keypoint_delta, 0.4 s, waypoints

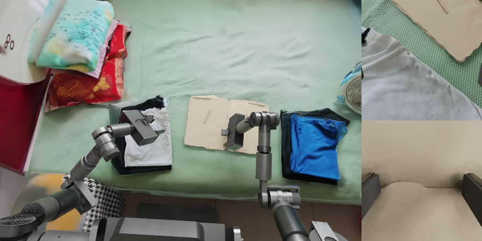R 220 1182 464, -21 97 12, 15 -9 98, 59. L -111 1014 465, 56 70 44, 62 0 -79, 80. Camera 1194, 0 90 43, 100 1 0

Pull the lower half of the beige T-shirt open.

R497504476501499493502500502 L500500500
